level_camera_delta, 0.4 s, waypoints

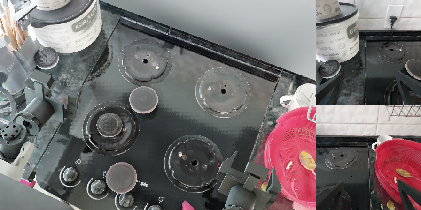R 223 873 207, 41 37 84, 90 -3 -43, 89. L -236 871 414, 38 37 85, 91 0 -41, 89. Camera 1013, 0 93 38, 100 0 0

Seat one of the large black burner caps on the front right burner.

R453511495499496500500 L495456487
